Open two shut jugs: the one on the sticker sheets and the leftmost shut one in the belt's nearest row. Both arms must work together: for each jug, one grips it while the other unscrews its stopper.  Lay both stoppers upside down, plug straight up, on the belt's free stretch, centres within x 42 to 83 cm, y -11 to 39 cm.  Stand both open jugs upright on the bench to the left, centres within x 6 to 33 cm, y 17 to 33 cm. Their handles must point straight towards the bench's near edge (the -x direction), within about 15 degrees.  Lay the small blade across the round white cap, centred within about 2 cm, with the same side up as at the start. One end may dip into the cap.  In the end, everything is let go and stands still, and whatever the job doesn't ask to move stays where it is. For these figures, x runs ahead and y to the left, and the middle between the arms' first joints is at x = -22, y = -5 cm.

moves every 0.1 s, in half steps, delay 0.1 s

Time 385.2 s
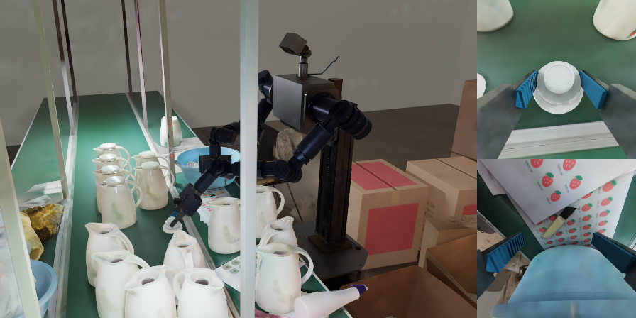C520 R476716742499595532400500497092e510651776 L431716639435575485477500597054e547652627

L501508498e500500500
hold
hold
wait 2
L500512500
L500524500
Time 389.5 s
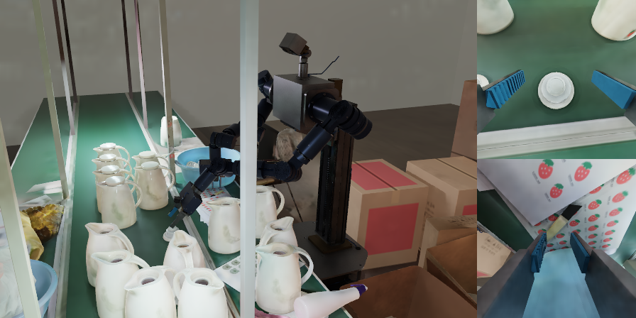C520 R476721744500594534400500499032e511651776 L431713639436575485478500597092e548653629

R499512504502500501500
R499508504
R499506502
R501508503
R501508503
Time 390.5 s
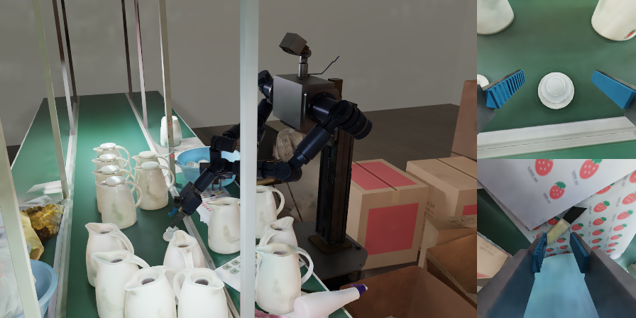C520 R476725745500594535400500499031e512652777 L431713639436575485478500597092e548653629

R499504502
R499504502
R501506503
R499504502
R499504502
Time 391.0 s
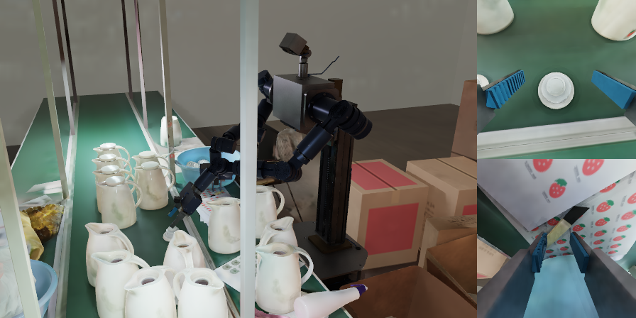C520 R476727745500594535400500499031e512653777 L431713639436575485478500597092e548653629

R499504502
R499506502
R500506500
R502504501e491500507
R501502503e491500507
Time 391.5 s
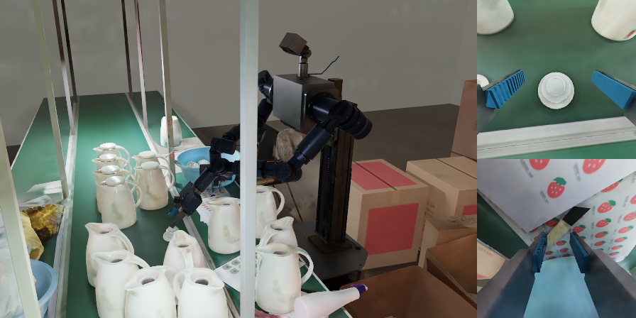C520 R476728745500594535400500498031e512653777 L431713639436575485478500597092e548653629

R499502502
hold
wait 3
R499502502
R497506503500498500500
R497508501
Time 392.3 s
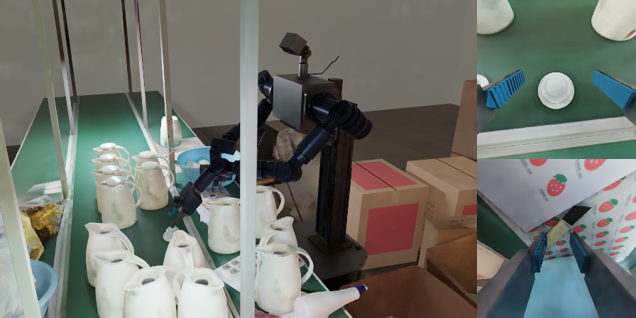C520 R476728746499594535400500498031e511653778 L431713639436575485478500597092e548653629

R500508500
R500506500
R500504500
R499502502504486501500
R497500501508470501500
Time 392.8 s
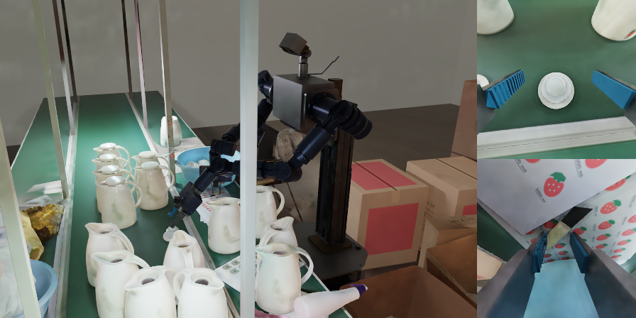C520 R476730746498593536400500496031e511653778 L431713639436575485478500597092e548653629

R498500499510468501500
R498498499510468501500
R500498500511468504500
R500500500511468504500
R500502500509468503500e503510510
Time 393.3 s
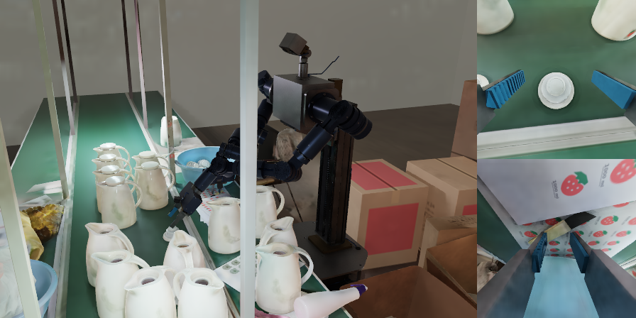C520 R475730747485589542406500465031e515653776 L431713639436575485478500597092e548653629

R498500499509468505500e498514516
R499500502509468505500
R498500499509468505500
R498500499509468505500
R500500500508468507500
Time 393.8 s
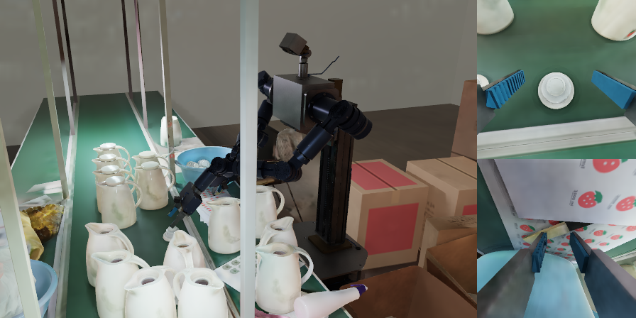C520 R475729745467585541422500438031e517657779 L431713639436575485478500597092e548653629

R501500503501496503500
R501498503494526494500e477476487
R501494498490532492500e470468483
R499492497490532492500
R501496498489532494500
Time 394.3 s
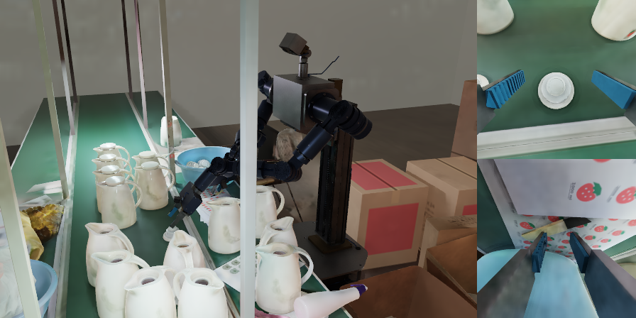C520 R475729746472586542416500445031e514656780 L431713639436575485478500597092e548653629

R501498496489532496500
R501500498489532494500
R501500496489532494500
R501502496489532496500
R501502498488532498500
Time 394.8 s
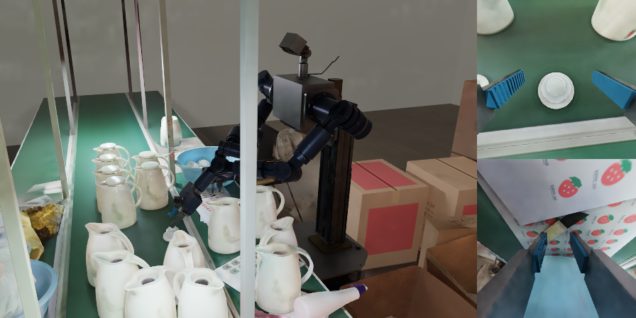C520 R475728745490592539403500474031e510652778 L431713639436575485478500597092e548653629

R501502498488532498500
R501502498488532498500
R500500500494516500500
hold
hold
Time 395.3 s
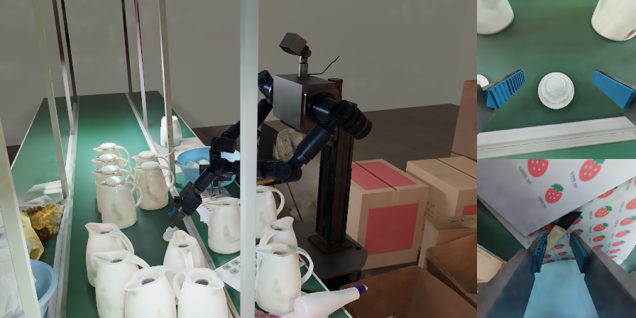C520 R476729744499595532400500497031e507653781 L431713639436575485478500597092e548653629

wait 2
R504500508503500499500
R507500515506500500500
R508500518506500500500
R507500515504502499500
R505500510
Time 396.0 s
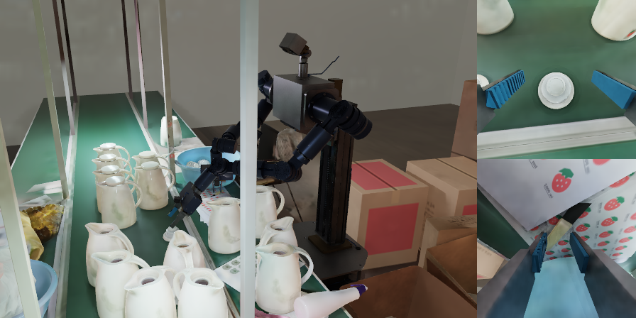C520 R477729747500594535400501497031e508654782 L431713639436575485478500597092e548653629

R502504505
R499508502
R499508502e512500491
R500508500e512500491
R500506500504486499493
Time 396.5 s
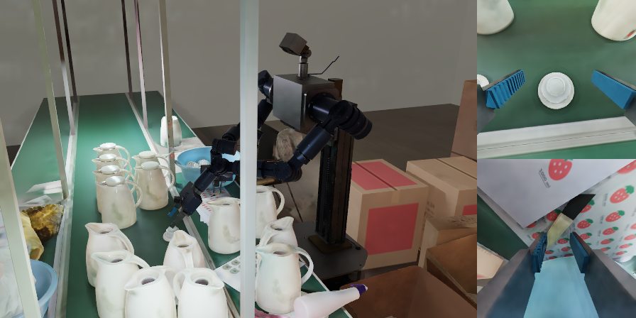C520 R477730749499593536400500498031e509655782 L431713639436575485478500597092e548653629

R496502501508472501493
R496500501506470502500
R496500501506470502500
R496500501506470502500
R496498501506470502500
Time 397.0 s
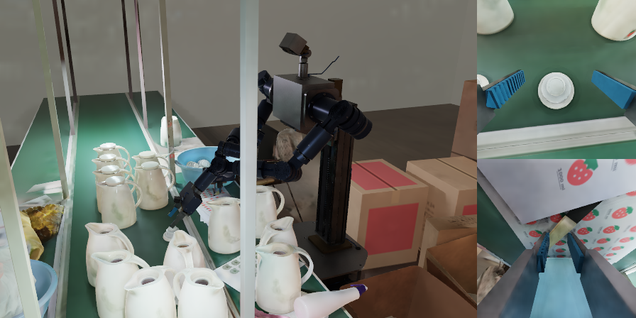C520 R476730748489591539404500473025e511656781 L431713639436575485478500597092e548653629

R495500502508470503500
R495500502506470502500
R496500501505470504500
R495502502505470504500
R498500499500498500500e483494505
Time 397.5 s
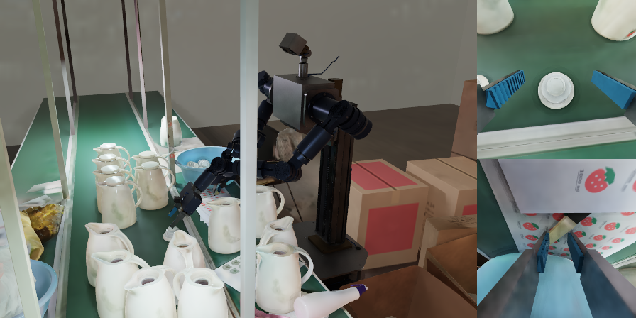C520 R475730748475589539416500446025e513659784 L431713639436575485478500597092e548653629

R501500498496524499500e476476489
R501498498497518497500
R499498496495516496500
R500500494494522498500
R501500496496518499500
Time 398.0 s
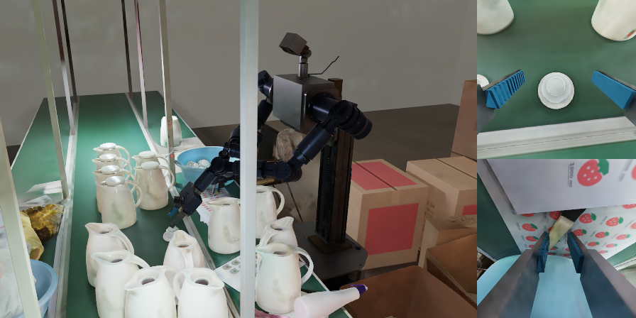C520 R475730749482590540409500458025e510656783 L431713639436575485478500597092e548653629

R501500496494518498500
R501502496494524498500
R499500496496520499500
R500500494494520498500
R502500494494524498500
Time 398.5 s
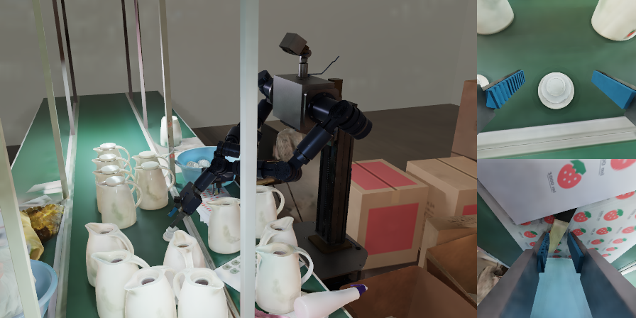C520 R475730747491592538403500476025e509654781 L431713639436575485478500597092e548653629

R501500496496518499500
R499500496494518500500
R499500496494522500500
R501500496496520501500
R501500498498510499500
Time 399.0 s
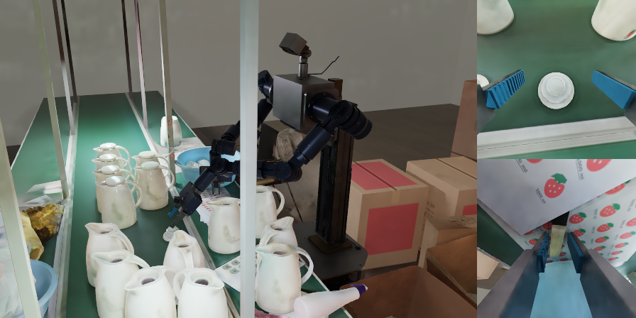C520 R475730746499594534400500496025e507652781 L431713639436575485478500597092e548653629

hold
hold
hold
hold
R501502498
R503502497
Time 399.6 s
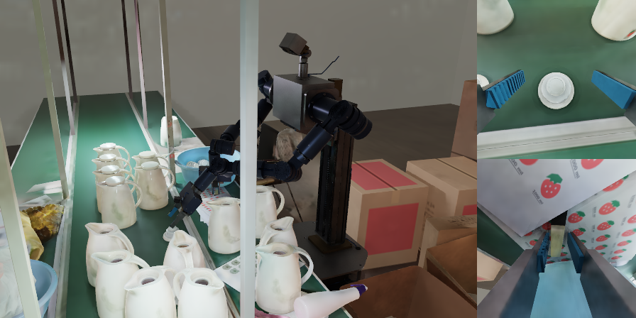C520 R475731746500594534400500499025e507652781 L431713639436575485478500597092e548653629

R503500497499500502485
R501502498499500502485
R500502500500500500494
R499500502500500500494
R500500500500500500494
